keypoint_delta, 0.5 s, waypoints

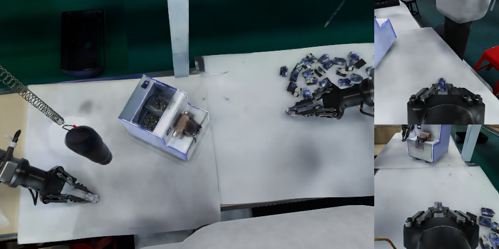R 290 844 290, -77 64 -3, -4 0 100, 18. L -248 865 64, 73 64 -24, -32 0 -95, 17. Camera 879, 0 96 29, 100 0 0

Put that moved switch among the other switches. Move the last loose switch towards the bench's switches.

R504517502501500517502500481 L500500500505500516495500484
